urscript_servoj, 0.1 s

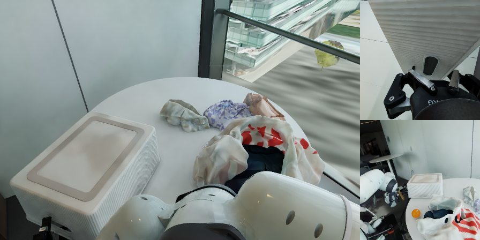R joints 42 81 33 -79 -143 69 43, 503 551 61, 97 -12 19, 17 -16 -97, 88. Camera 77 340 706, 72 -27 -64, -35 -94 0
servoj([0.7304, 1.4165, 0.5832, -1.3858, -2.4953, 1.2081, 0.7437])
rq_move(0)

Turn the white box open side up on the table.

servoj([0.6517, 1.2304, 0.6002, -1.5965, -2.4602, 1.2205, 0.7543])
rq_move(1)
